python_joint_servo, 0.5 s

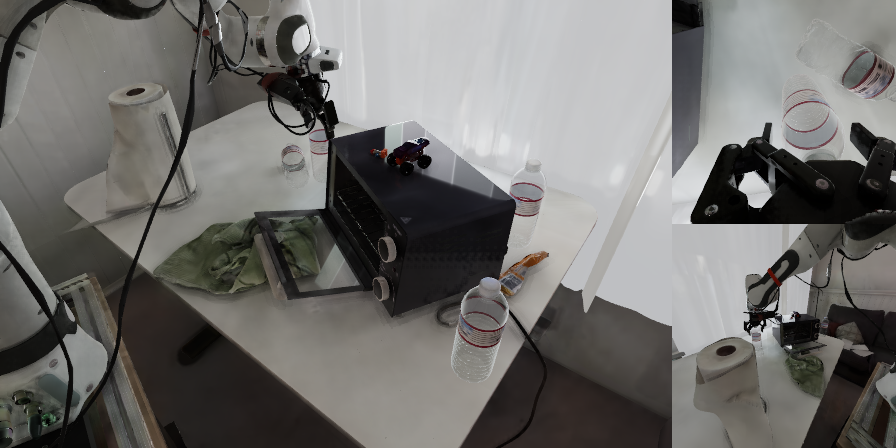R joints 16 41 8 -90 -14 138 30, 679 279 135, 14 0 -99, -3 100 0, 86. Camera 155 -573 634, 42 66 -62, 81 -58 -6
arm.servo_j([0.277, 0.709, 0.147, -1.570, -0.240, 2.406, 0.526])
arm.gripper.move(0.086)

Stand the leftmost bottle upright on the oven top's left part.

arm.servo_j([0.277, 0.709, 0.146, -1.570, -0.241, 2.408, 0.527])
arm.gripper.move(0.046)
